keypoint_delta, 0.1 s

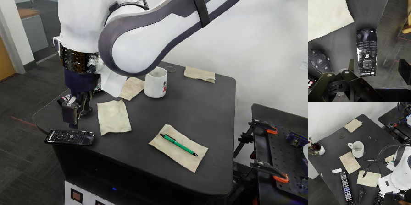R -172 365 363, -18 98 -1, -9 -2 -100, 72. Camera 481, 5 63 77, 100 -9 0

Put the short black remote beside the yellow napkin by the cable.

R463512505490496501494500509
